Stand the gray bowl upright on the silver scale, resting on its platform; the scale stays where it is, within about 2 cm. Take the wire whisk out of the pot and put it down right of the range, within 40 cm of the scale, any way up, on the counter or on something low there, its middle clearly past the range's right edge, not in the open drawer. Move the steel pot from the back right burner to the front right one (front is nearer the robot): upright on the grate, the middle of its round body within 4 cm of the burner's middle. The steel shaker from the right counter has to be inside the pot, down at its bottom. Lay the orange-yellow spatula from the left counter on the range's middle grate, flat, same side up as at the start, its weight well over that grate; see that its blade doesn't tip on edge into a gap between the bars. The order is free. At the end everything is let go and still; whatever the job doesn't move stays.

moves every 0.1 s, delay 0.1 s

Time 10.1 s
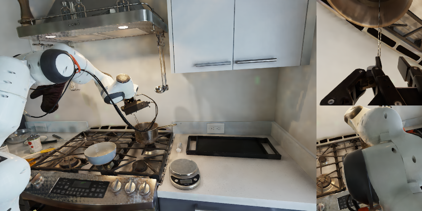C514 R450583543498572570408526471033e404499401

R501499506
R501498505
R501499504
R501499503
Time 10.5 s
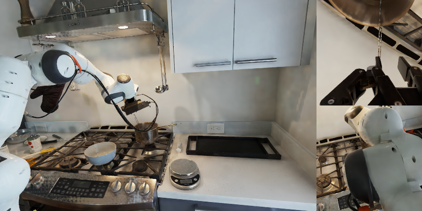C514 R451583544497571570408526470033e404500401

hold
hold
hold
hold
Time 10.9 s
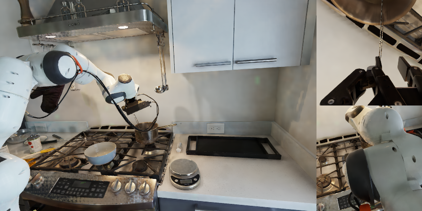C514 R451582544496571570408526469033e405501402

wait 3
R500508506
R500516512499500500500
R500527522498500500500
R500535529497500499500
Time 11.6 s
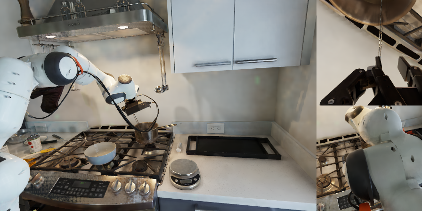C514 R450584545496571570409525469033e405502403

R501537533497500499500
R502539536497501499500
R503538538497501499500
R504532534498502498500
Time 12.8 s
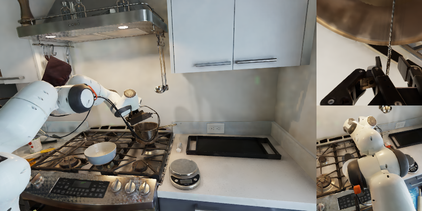C514 R450608565495573568409525466032e408530419

R501500502498502499469
R501501501498502499479
R501501501498502499489
hold
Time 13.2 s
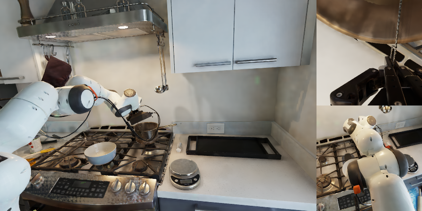C514 R450608565496573568409525467003e408531419

hold
hold
R498491502
R496481505
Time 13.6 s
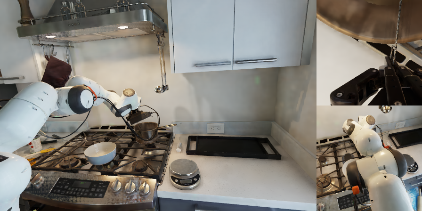C514 R450608566497574567409525468003e407532420

R495466507
R494454509
R496442505
R498434501
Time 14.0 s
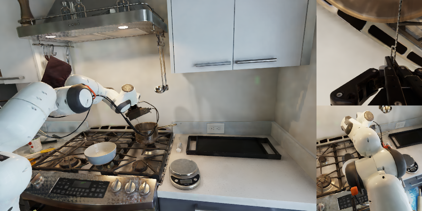C514 R449600569497574567409526468003e406531420

R500434496
R501438492
R501455491
R500471491
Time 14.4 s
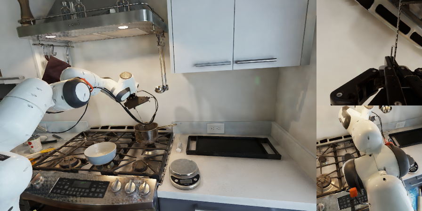C514 R449581570497573568409526468003e406526418

R500486492
R500494493
R500497494
R500497494
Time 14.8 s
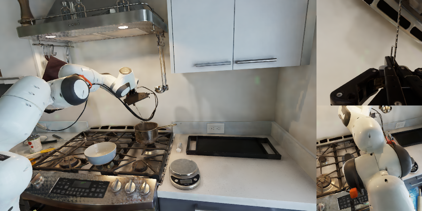C514 R449576570497574568409526468003e406523417

R500497494
R500497494
R500497494
R499497494
R499498495
R499499496
R499500497
R499501499
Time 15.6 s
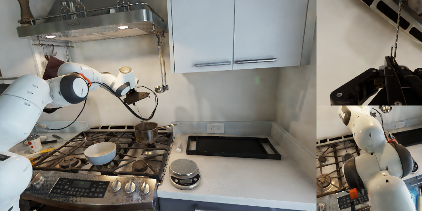C514 R449576568497574567409525468003e405522416

R498501500
R498500501
R498500502
R499499502
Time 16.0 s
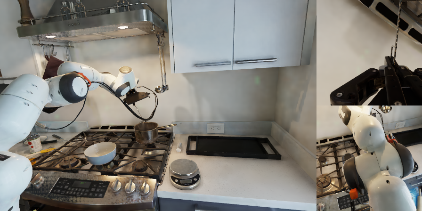C514 R449576568497574567409525468003e405521416

hold
hold
hold
hold
hold
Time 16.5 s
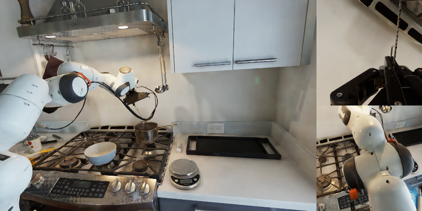C514 R448576568497574567409525468003e405521416

hold
R498501486499497499497
R494502472498494497497
R492502466497493497497
R490502456497493497497
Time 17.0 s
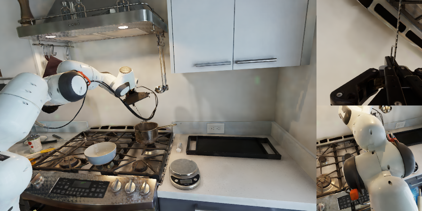C514 R448576565496575566411527464003e405518414

R489503450496492496497
R489505445496492496497
R491506441495491496497
R494507439495491495497
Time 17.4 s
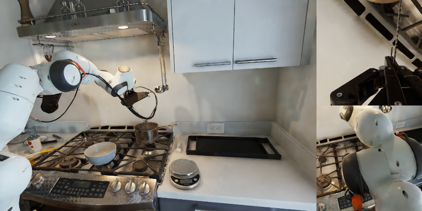C514 R445577554493578562416529454003e404507408

R496506440495491495497
R499507440495491495497
R502508441495491495497
R504509442495491494497
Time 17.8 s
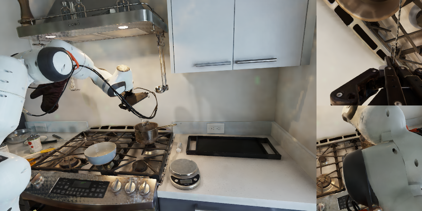C514 R444579540490582557423530444003e403497399

R509510443495491494497
R512510444495490494497
R514510446495490495497
R518510448494490495497
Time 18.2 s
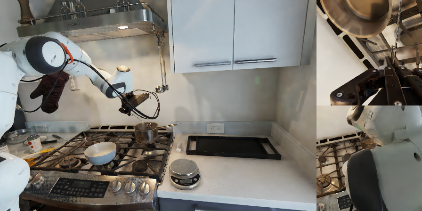C514 R446583525490585552432532434003e403491391

R522511450494490495497
R524511454495491495497
R529512457495491495497
R533512460495491495497
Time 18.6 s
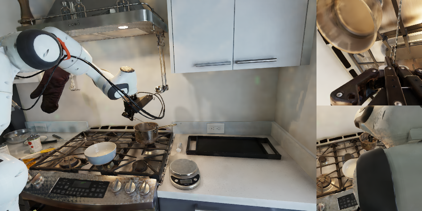C514 R452587511489588546442532425003e404488386

R535512463495491496497
R539512468496492496497
R542513471496493496497
R544513474496493496497
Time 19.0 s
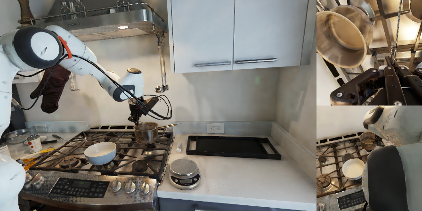C514 R461591501489591541452531418003e407487384

R547515479496494496497
R550517484496494496497
R551518488496495497497
R554519493496495497497
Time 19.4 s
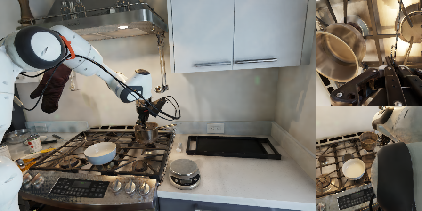C514 R472594493490593536461530413003e411488383

R556519496497495497497
R557519499497495497497
R558519500497496497497
R559519502497496497497
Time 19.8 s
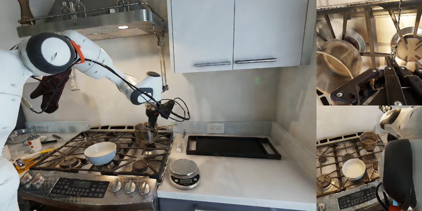C514 R484599489491594533468528410003e416492386

R559519503497496497497
R559520504497497497497
R559522504497497497497
R558523505497497497497
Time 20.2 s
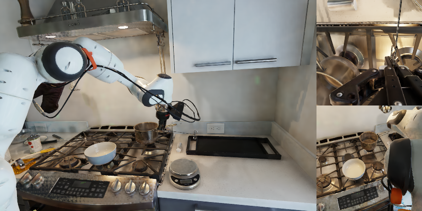C514 R498604487492595530473527407003e424499390

R555529506498497498497
R552534507498497498497
R548538508498497498497
R541543510498498498497
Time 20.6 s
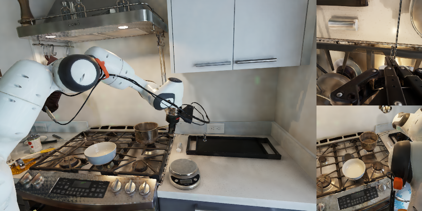C514 R511610487493596528477525406003e431508394

R535547512
R530549513
R524551514
R520552514500500499497
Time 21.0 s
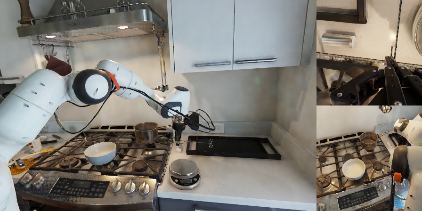C514 R518623488493596525480524405003e437518397

R517548514
R516542513
R515536511
R515528509502501498497
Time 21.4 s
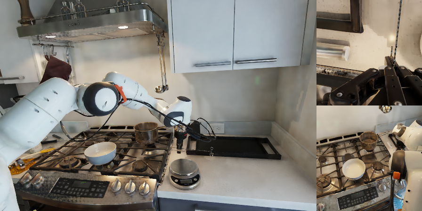C514 R519636489492597524480522404003e440528400

R514523507502501498497
R513518506502502498497
R512515506502502498497
R511511506501502498537
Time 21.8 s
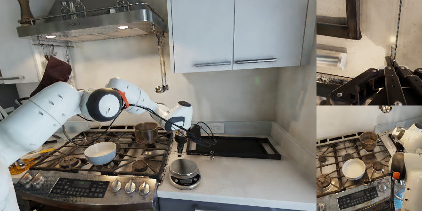C514 R520641490492597524481523405003e442532401

R511509506501501498537
R511508505501501498535
R510508505501502498525
R510497501501502499516
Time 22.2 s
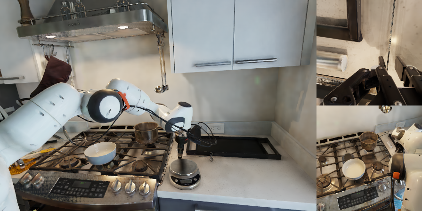C514 R520642490492597525481523405028e442533401

R510486498501502499507
R506467490
R499450483
R487437474
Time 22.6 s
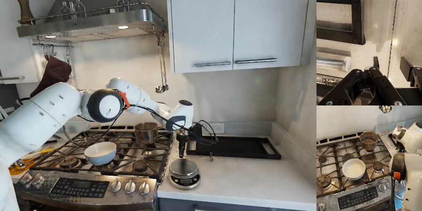C514 R523638490494596526481524405040e442531400

R474431467
R465431461
R460435458
R462447460
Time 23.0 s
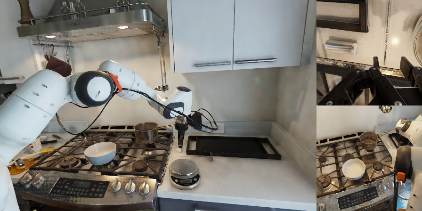C514 R521618486496596527481526405040e438516395

R466459464
R474477473
R482491480
R488500486
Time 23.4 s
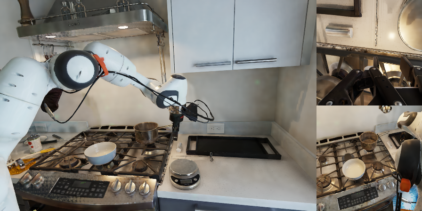C514 R514605479495596527481525405040e431503389

R492503489
R495502492
R497499494
R499497496
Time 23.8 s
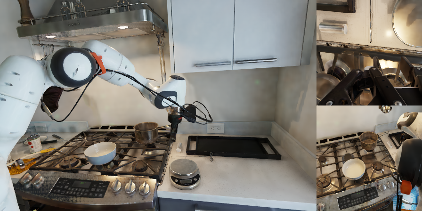C514 R511606476493596526480524405040e430501388

R501496498
R502497499
R503499499
R503501500
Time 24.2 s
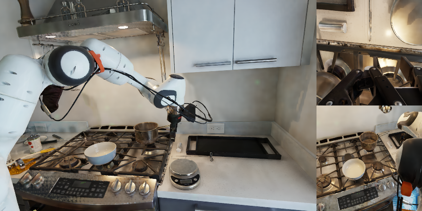C514 R511605476493596526480524405040e430500387

R502502500
R501502501
R501502502
R501501502
R501501502
R501501502
R501501502
R501501502
R491498505500504500500
R481495509500508500500
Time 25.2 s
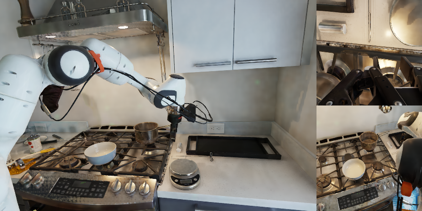C514 R511605475494596526479524405040e429500387

R468491513499512501500
R457487514499514501500
R455483511499515501500
R454482509498516501500
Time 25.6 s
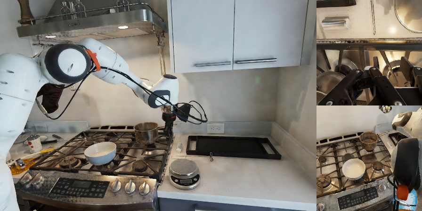C514 R504604481495596527468524408040e425498388

R455482508498517501500
R457483507498517501500
R458484509498518501500
R459484511498519501500
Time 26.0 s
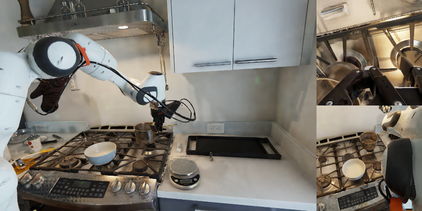C514 R490600487498597526453522415040e418493387

R461485512498518501500
R462485514498518501510
R463485515498518501510
R465485517499519501508
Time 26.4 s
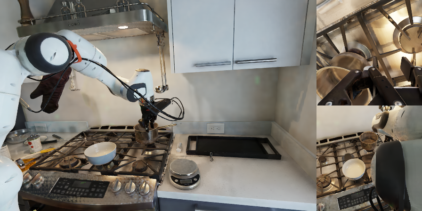C514 R478596493501597525437520425046e412491387

R466486519499520501500
R468487521498520500500
R469487523498520500500
R471486527498520501500
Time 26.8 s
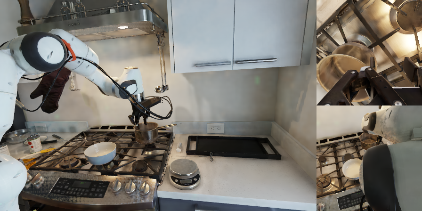C514 R466593500504597523423518439050e407490388

R474486530498520501500
R477488533497521501500
R480491535497521501500
R483494539496521501500
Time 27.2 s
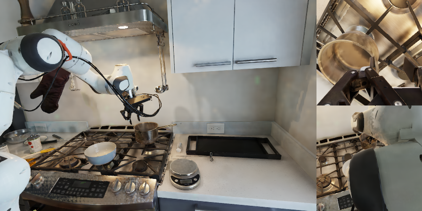C514 R456589509507597523411517457050e403491391

R485496542496521501500
R488497543496520501500
R492498541496518500500
R496500535496515500500
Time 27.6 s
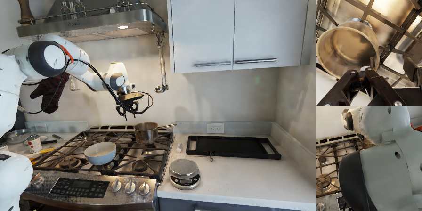C514 R448586520509598520404513476050e401495397

R500500530496512499500
R502501526497510499500
R503500523497509499500
R503500519497507499500
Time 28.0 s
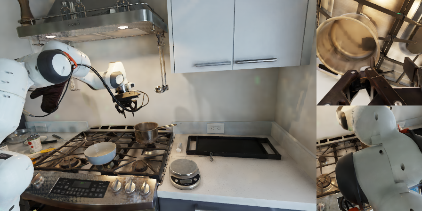C514 R446586528510598518401512488050e400502404

R502501516497506499500
R502501514497505499500
R502501511497504499500
R502501510497504499500
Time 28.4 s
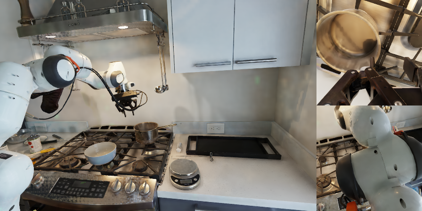C514 R446586532510598517401511494050e401506407

R502501510497504499500
R502501509497503499500
R502501506497502499500
R502502504497501499500
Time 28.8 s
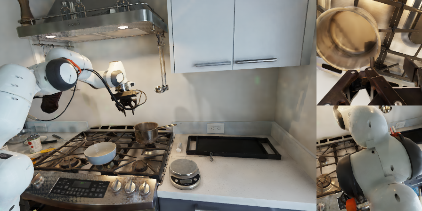C514 R445585535511598516401511497050e401509409

R503502502497501499500
R503502501497501499500
R503502500497501499500
R502501501
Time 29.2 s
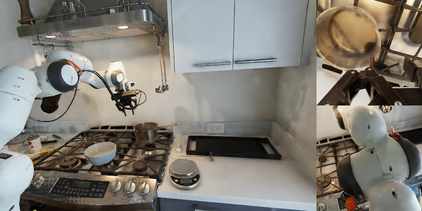C514 R445586535511598515401511498050e401510411

R502501501
hold
hold
hold
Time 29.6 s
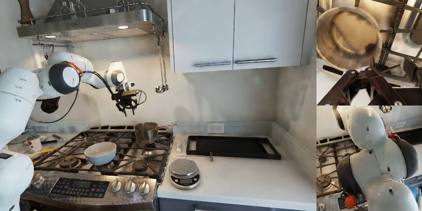C514 R446586535512598514401512498050e401512412

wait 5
R500510500
R501520501
R503534504
R505545506
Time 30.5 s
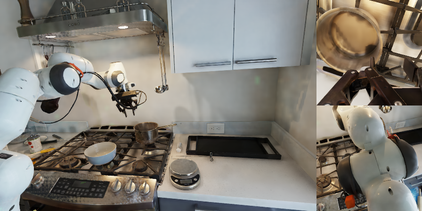C514 R446588535512599513401512498050e401514413

R506547509
R507549510
R507549510
R506544511503500501500
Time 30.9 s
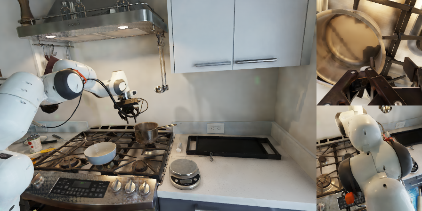C514 R448602536513599511401513498050e402519415

R505542512503500501500
R504541513504500502500
R503533514504500502500
R503527513504500502500
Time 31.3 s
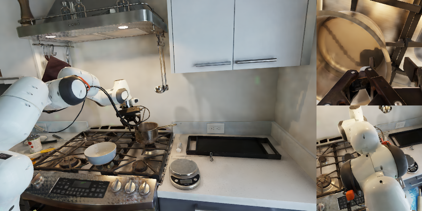C514 R449615537514599510401514498050e403525418

R502516512504500502500
R501509511504500502500
R500504511504500502460
R499502510504500502460
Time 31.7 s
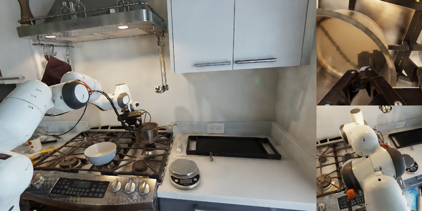C514 R450620538514598511401514498049e404529419

R499501509504500503460
R499502508503500503463
R499502508503500503472
R499503507503500503482
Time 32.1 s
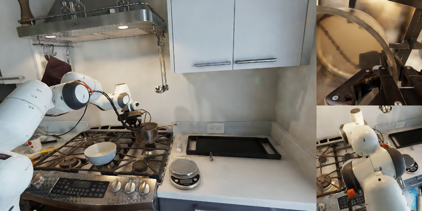C514 R450620538514598511401514498014e404529419

R498503505503500502489
R497503504502500502489
R497503503501499501489
R498503502
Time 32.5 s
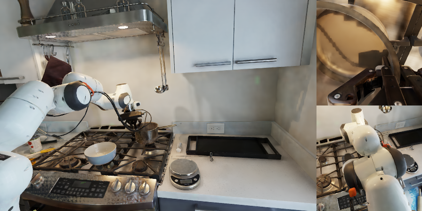C514 R451620540512598513401513499011e405529419

R497492500
R497482497
R497472495
R497463493
R498463492
